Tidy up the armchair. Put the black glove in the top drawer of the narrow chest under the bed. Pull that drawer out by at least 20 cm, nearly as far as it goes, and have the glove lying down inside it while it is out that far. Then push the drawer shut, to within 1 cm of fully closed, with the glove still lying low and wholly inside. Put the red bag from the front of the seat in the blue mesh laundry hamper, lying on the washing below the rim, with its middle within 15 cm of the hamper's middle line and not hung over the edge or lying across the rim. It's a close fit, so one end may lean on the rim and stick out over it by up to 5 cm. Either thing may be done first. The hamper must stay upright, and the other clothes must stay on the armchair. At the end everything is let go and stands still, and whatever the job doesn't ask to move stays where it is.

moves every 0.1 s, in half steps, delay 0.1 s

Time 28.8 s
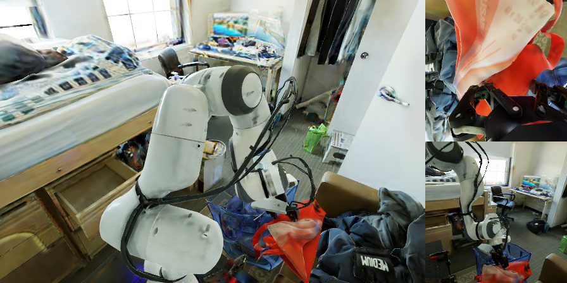C536 R576704383534590475426543553073e502551369

R501484498
R506484502
R510482503
R509482505
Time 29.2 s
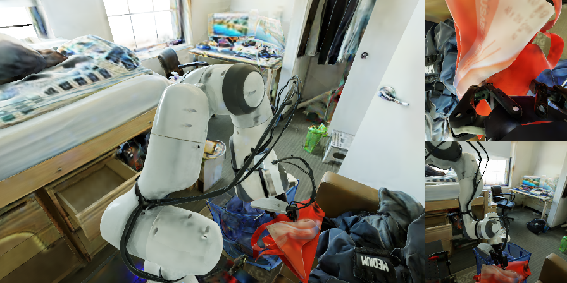C536 R575703382533591475426541553073e503549367

R507486504
R503494503
hold
R498504499
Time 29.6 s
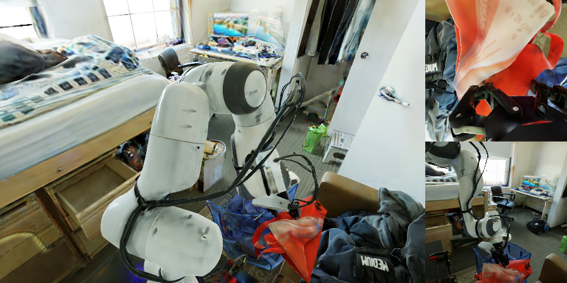C536 R576701382533591475426541553073e503547365

R498506499
R499506498
R501504498
R501504498
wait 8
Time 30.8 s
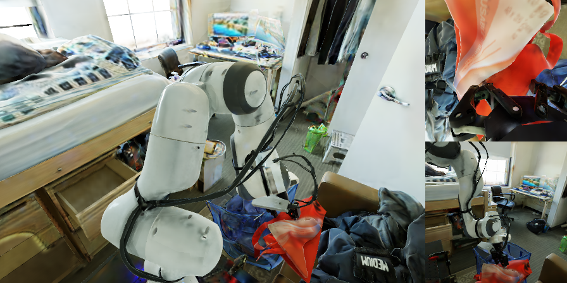C536 R576701382533591475425541553073e503548365

R503500503
R503500503
R497500526502508499490
R489498547504516499490
R477498581506528502490
R466500605507536504490
R459500630509546507490
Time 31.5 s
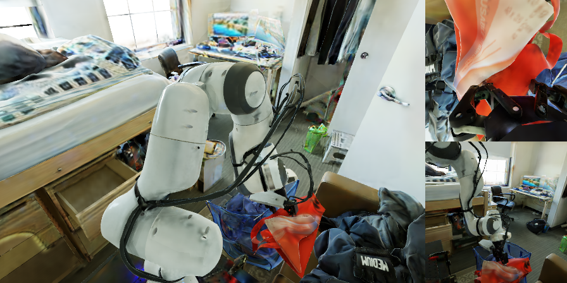C536 R574701389531592475430540559072e502548366

R457500644510552509490
R455502651510556509490
R456506656510558509490
R455510658510558509490
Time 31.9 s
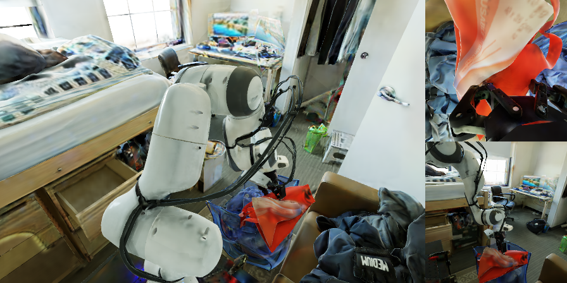C536 R567699410523594474447534577072e501551369

R453514659509558511490
R455534651509558511490
R457554644509558511490
R468600605506540510490
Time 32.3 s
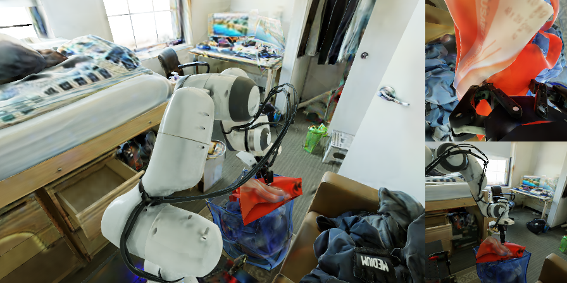C536 R561699433512596475470528591072e501559375

R478640571504524509490
R485658537500512506490
R490660522500508506490
R493638519503506505490
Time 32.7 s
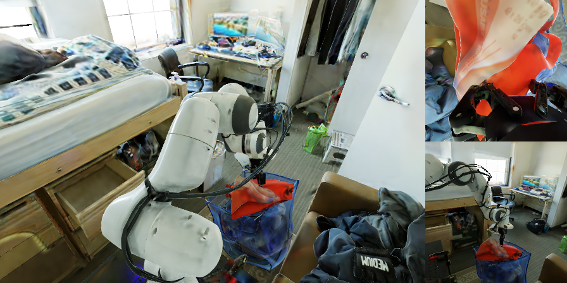C536 R558715442508596475481527594072e503574383

R494618521505506505490
R493588523505504505490
R492568521504504507490
R493544519504504507490
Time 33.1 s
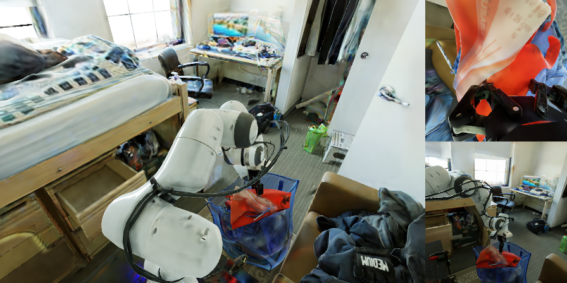C536 R558732442508596474481527594069e505587386

R491526516504504507460
R487516515504504507460
R482514512504504507460
R483516510504504507490
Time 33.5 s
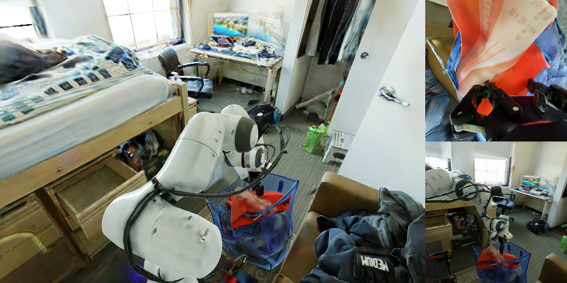C536 R559735443508596475482527595066e506591386

R483514508502504507490
R484514506503502505490
R484512506
R484512504
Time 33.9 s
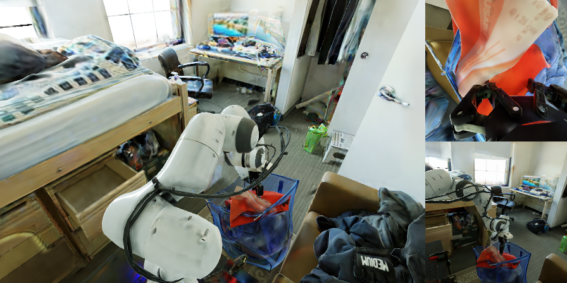C536 R559735444507597475483526595066e507591386

R484512504
R486512504
R487512502
R489512503
R489512503501500504524
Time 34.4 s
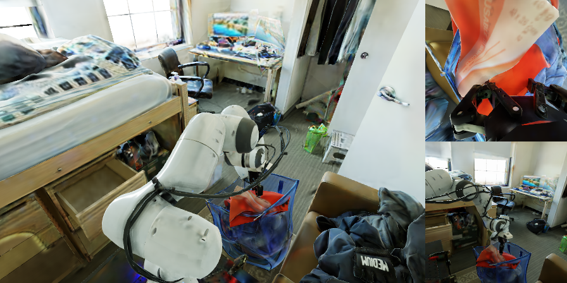C536 R558735444507597475483525595065e507591386

R489510503501498504524
R489510503501498504524
R492508500499498502517
R499502498499498502508
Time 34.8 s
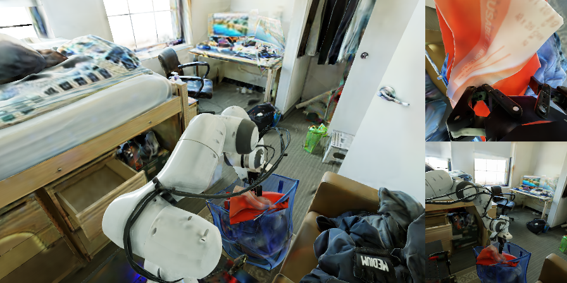C536 R557737444505597476483525595085e507592386

R504494499
R506492500
R505492497
R501494496
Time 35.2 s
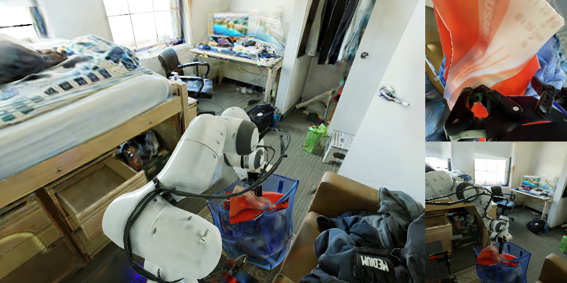C536 R557737445505597476482524595089e507593387

R499494496
R499494496
R499494496
R499494496
R499494496
R498472501
R494450507
R492416514
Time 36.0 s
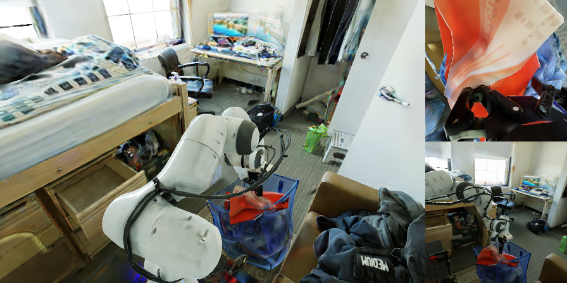C536 R557736445505597476482524595089e507592386

R489390518
R496368499500488500500
R505358476499476502500
R525364434499456504500
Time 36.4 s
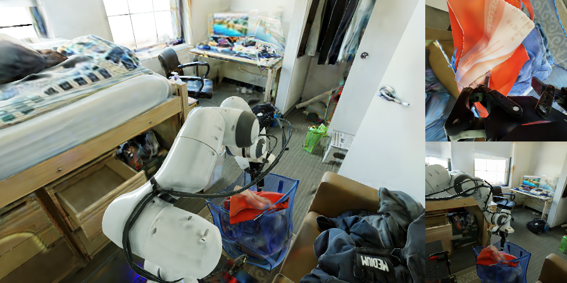C536 R558721449505597478480523595089e506583384

R542374402496442505500
R555386379498432508500
R561394372502428509500
R563400374504426509500
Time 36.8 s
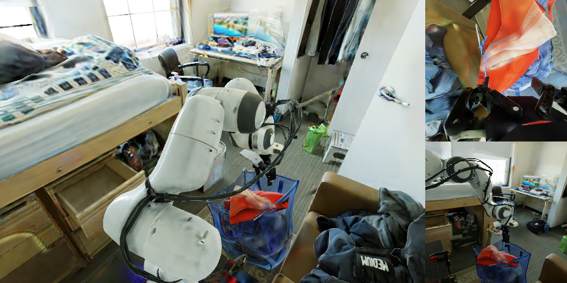C536 R568701436507597478449523583089e508564375

R557404379506424510500
R558410385506422508500
R559418388506422508500
R565430389506422508500
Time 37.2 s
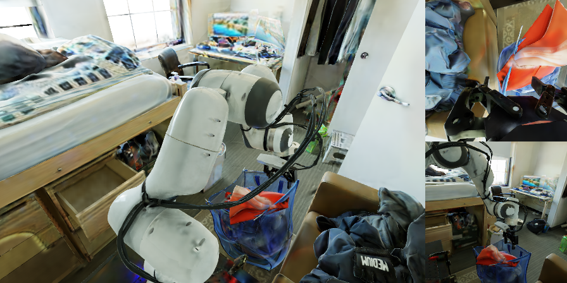C536 R578689420508598481424518562089e511551363

R572438392506422508500
R580452394509422507500
R588460396509424507500
R594474396507424506500
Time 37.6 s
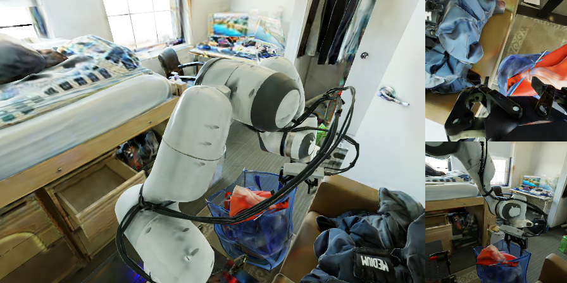C536 R590680402507599486405511528089e515543349

R600482397507424506500
R605492401507424506500
R610496406509424507500
R617498411509424507500
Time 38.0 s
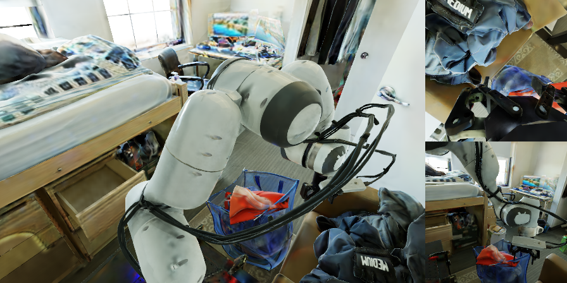C536 R605677382506599490401505490089e521542338

R622502414509426507500
R623508419508428509500
R621514420506430510500
R613516432506438508500
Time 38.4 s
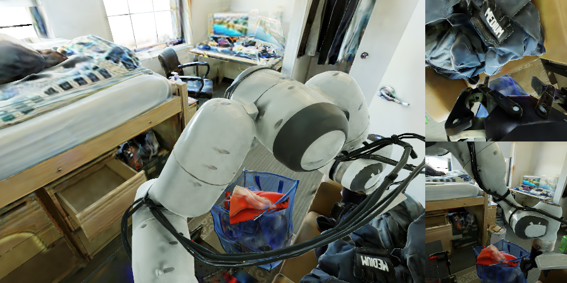C536 R621675365504600494412501453089e527544329

R604516442506446508500
R589516459507456506500
R577514470507462506500
R557512489505476504500
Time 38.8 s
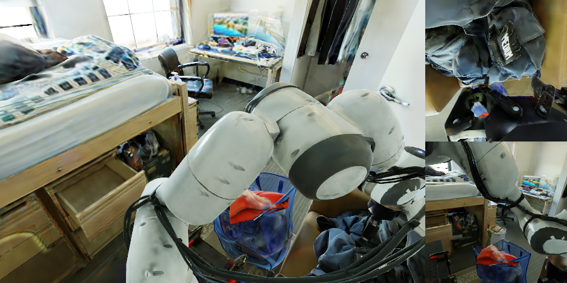C536 R633676352501600496429498430089e534550322

R540512505504488501500
R527512514504494499500
R518510516
R517510513
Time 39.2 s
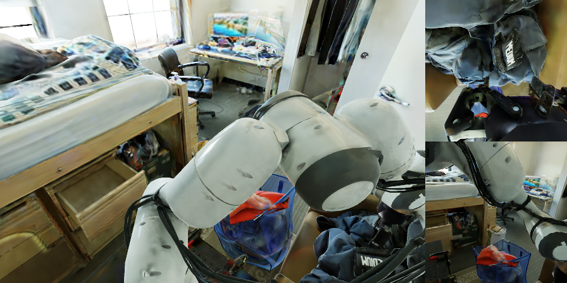C536 R637676351500600497435498424089e537553321

R516508509
R515508506
R512508503
R506506502
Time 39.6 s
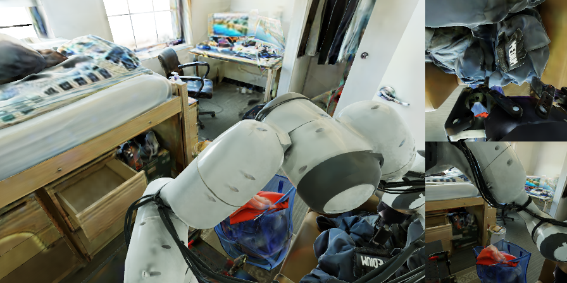C536 R639677352501600498435499424089e538554321

hold
hold
hold
hold
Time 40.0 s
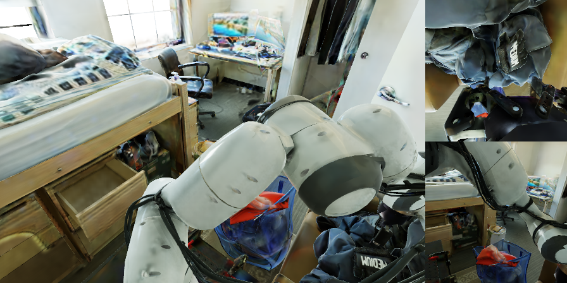C536 R639678352500600498435499424089e539556320

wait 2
R509516492502500501495
R518534487502500501495
R521554485504500501495
R522568488
R520578495
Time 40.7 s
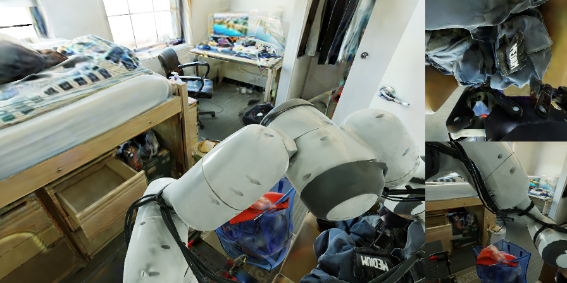C536 R640681350499600499435499424084e541558320

R516576502
R515558504
R513548504
R514538502
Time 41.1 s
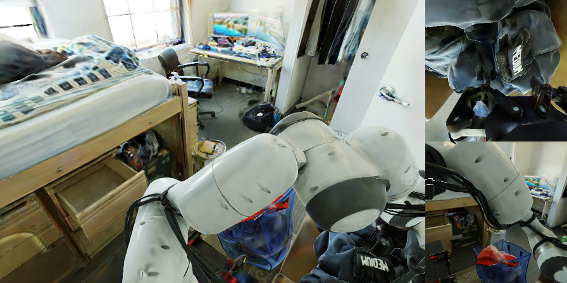C536 R641691350498600500435499424083e544564319

R513534499
R513530498
R511526497
R511524497
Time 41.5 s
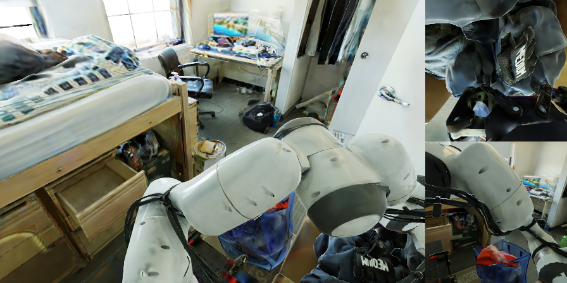C536 R641695350498600501434500425083e546567319

R512524495
R512526495
R512526495
R510520494
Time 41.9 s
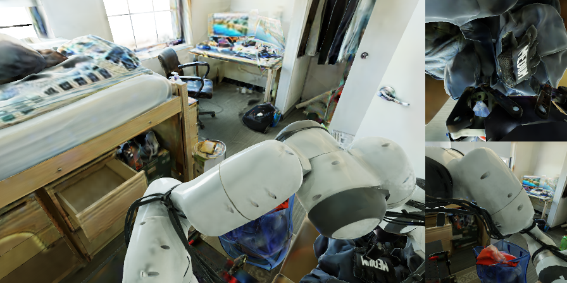C536 R641698351498600502434500425083e547568319

R510516493495500495500
R510510493495500495500
R510508493495500496500
R510506493495498496500
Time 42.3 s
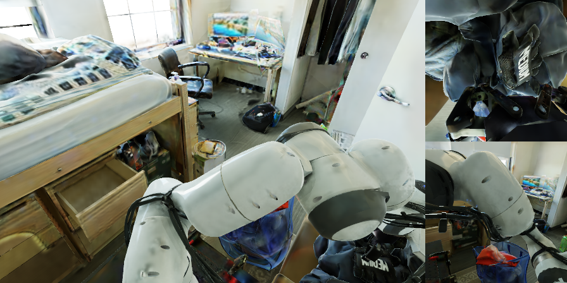C536 R641699351498600502434500425083e547569319

R510506494495498496500
R508506494495498496500
R505506497
R502504499
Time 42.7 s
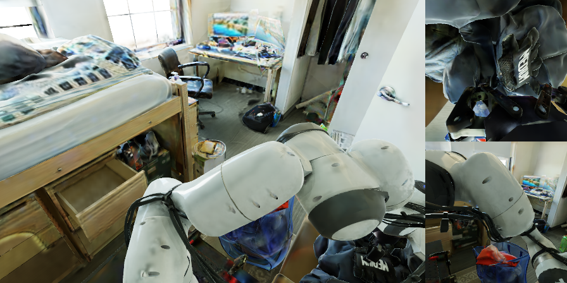C536 R642700350499600501435500424083e547570320

hold
hold
hold
hold
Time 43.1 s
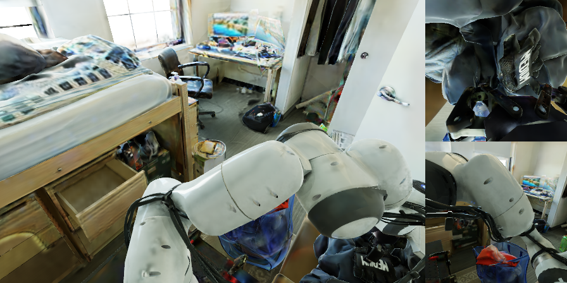C536 R642700350500600500435500424083e547570321

hold
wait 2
R499500502500502500460
R499500502500502500460
R499500502500500500460
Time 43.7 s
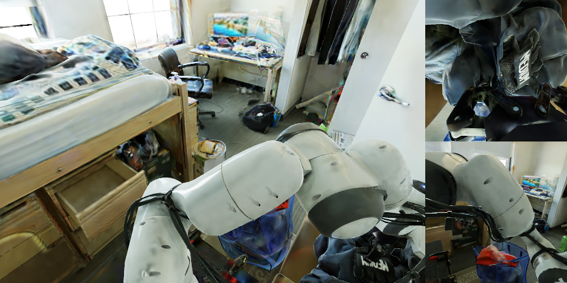C536 R642700350500600500434500424076e547570321

R499500502500500500460
R499500502500500500460
R499500502500500500460
R499500502500500500460
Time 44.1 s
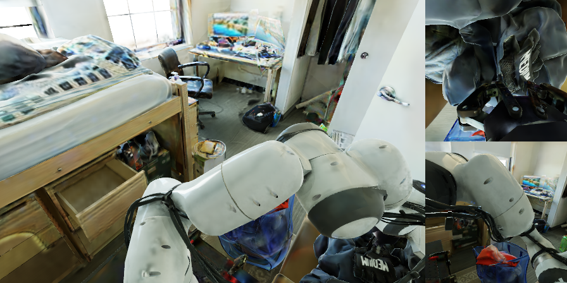C536 R642700350500600499434500425038e547570321

R500500500502500501463
R500500500502500501464
R498500499502500501465
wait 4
R498484499
R498468499
R498442501
R498418501
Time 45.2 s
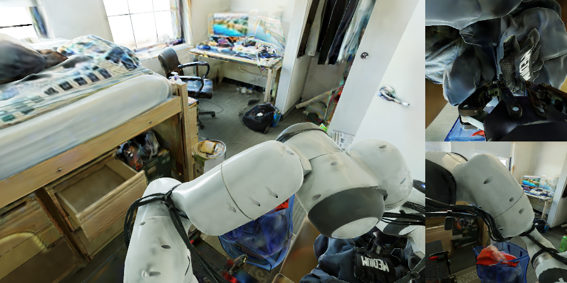C536 R643700350501600500434500425035e547569321

R484392506
R467374507
R437368515
R411368520500500506490
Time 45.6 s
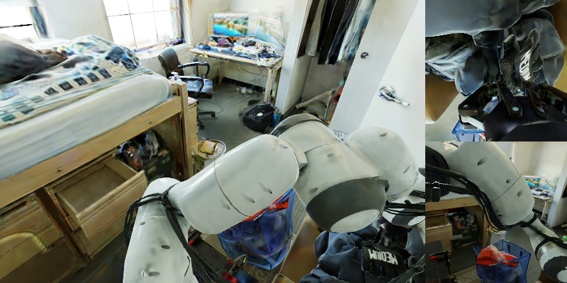C536 R645687351503600500435502424035e544563320

R391374525500500506490
R380378526500502508490
R401412513498502508490
R425444501498502506490
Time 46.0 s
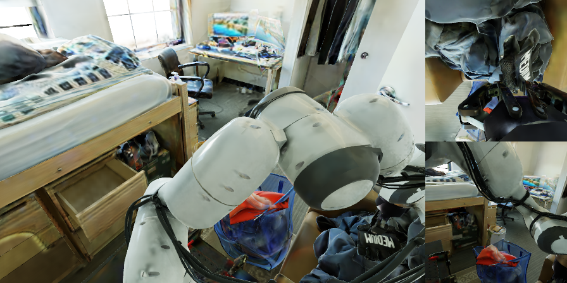C536 R636670356502600500435502424035e535551320

R450474494
R462490493
R474494495
R480492496
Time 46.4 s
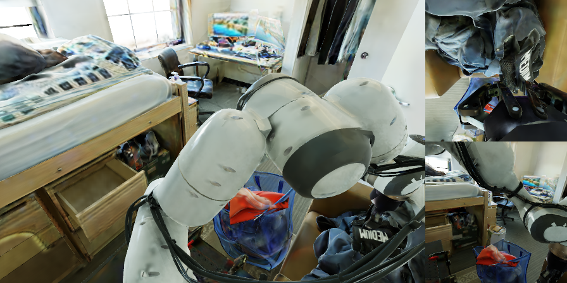C536 R630667356501600499435500424035e530545320

R485488496
R488486497
R492490498
R496494501
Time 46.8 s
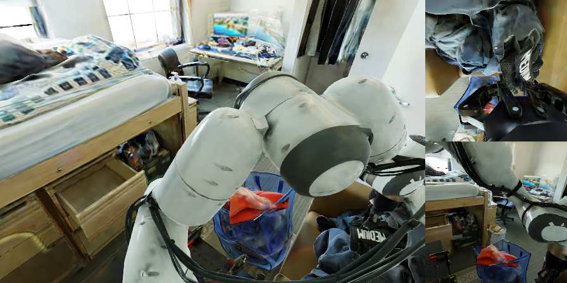C536 R628665356500600500434500425035e529544320

hold
hold
R501504502
R501504502
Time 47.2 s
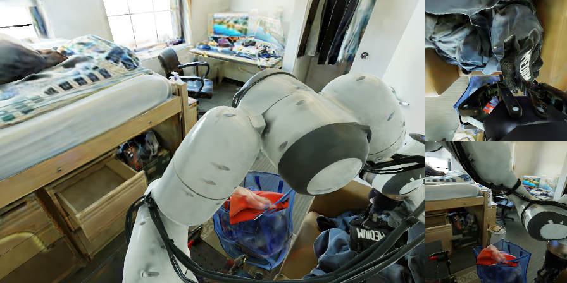C536 R628665356500600500434500425035e528543320

R503504503
R503504503
R503504503
R503504503
R503504503
R503502503
R504502501
R504502501
R504502501
R504500501
R506500502
R506498502
R504500501
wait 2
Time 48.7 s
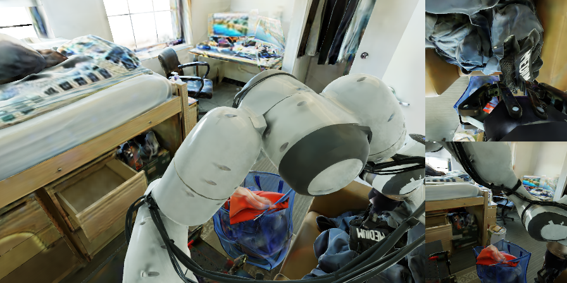C536 R628665356500600500434500425035e529543320

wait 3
R475496516499504502490
R451494532499508504490
R414490553498516506490
R381486566498522506490
R350476576498528508490
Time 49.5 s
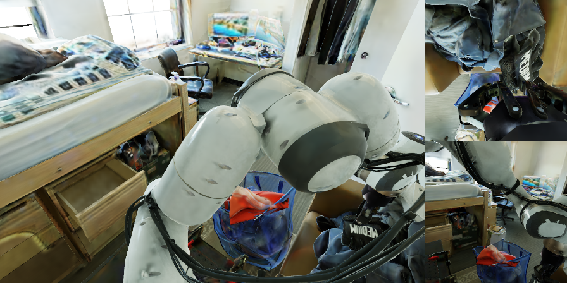C536 R623666362498600501432499427035e527543321

R330468578496532507490
R319466580496534507490
R314466578496534505490
R313468574495534505490
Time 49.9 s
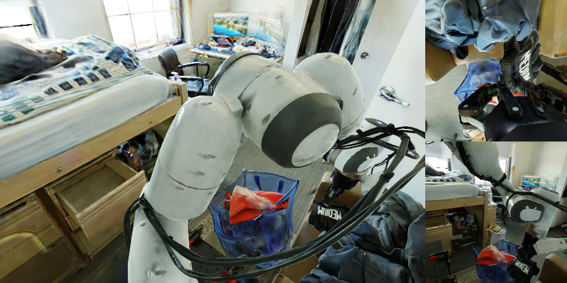C536 R601664378492600501423494437035e518537326

R314470568495536505490
R315474564495536505490
R317476560496538505490
R318480554497538503490
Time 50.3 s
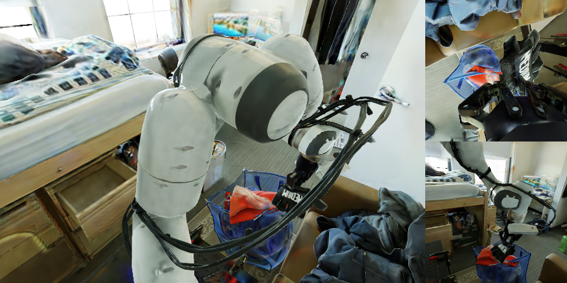C536 R574661394486599501414488450035e506530329

R319482550497536503490
R320486547498536501490
R321488543498538501490
R321490538496538501490
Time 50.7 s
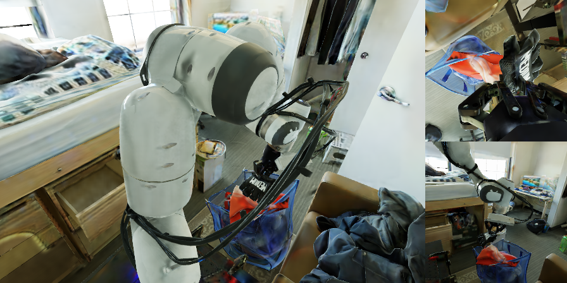C536 R546660406479598502409482464035e495526331

R322492533496538501490
R323494529498538499490
R326496527498538499490
R327498524498536499490
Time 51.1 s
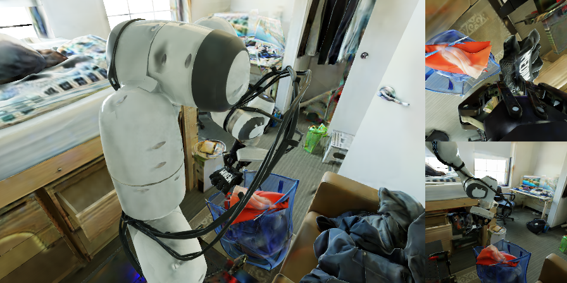C536 R516659416474597504405476480035e485524331

R329498524498536499490
R331500525498538499490
R333502525498538499490
R335506526498538501490
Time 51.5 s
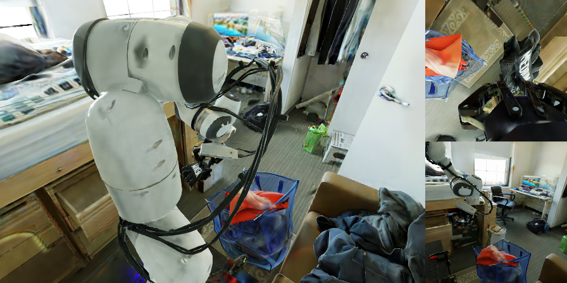C536 R487659423471595507404471496035e477523331

R337510524499538502490
R337518524499538502490
R335528526499538504490
R333538525498538506490
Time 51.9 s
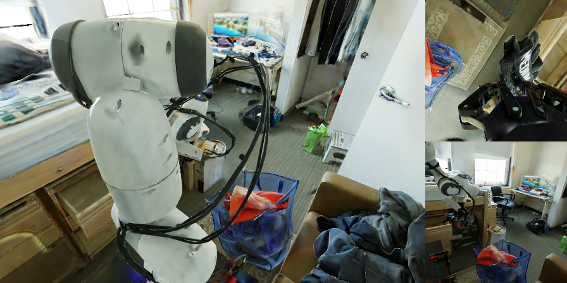C536 R459660428470595511406468511035e472524332

R331546525498538508490
R330552527499538510490
R329556530499538510490e512546612
R327562530499536510490e489554620
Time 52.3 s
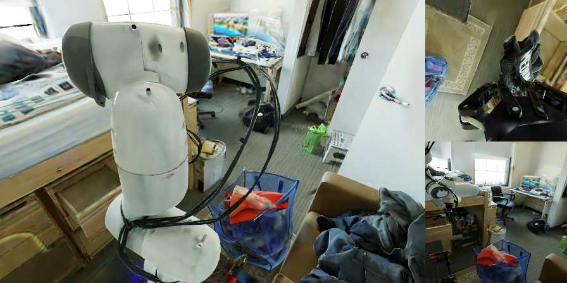C536 R431665431469594516410465528035e471526341

R325568529499536510490
R327572530499536510490
R327572532499536510490
R332578544500532508490
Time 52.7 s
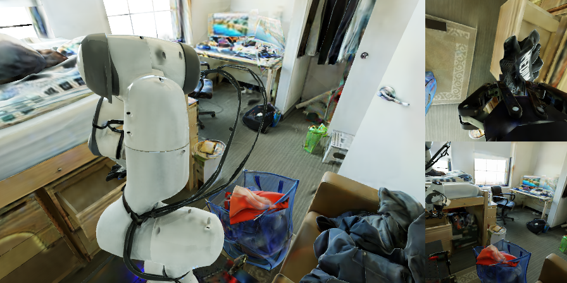C536 R403674433466592520419461543035e465534356

R339586556502526509490
R357604578504518507490
R375622595507512506490
R393642607507510504490
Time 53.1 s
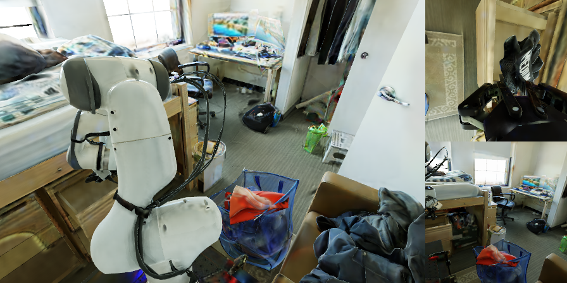C536 R377685438464591523425458552035e448547367

R398654610507508504490
R404656604507506504490
R409654595510504503490
R434648573504502495490
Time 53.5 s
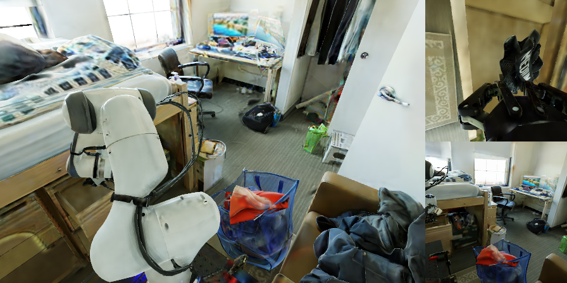C536 R362706450463590524428456553035e435569376

R456642552496502486490
R476624535492500483490
R486602527493500481490
R492578523494500484490
